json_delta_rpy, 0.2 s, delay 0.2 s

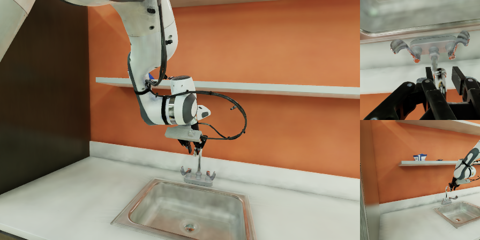R 674 -207 204, 46 -10 -88, 13 99 -4, 33. Camera -76 -352 454, 95 28 -15, 29 -96 5

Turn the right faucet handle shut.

{"arm": {"position": {"x": 1.7, "y": -13.2, "z": -17.1}, "rotation": {"roll": -0.1, "pitch": 0.0, "yaw": 0.9}, "grip": 0.00}}
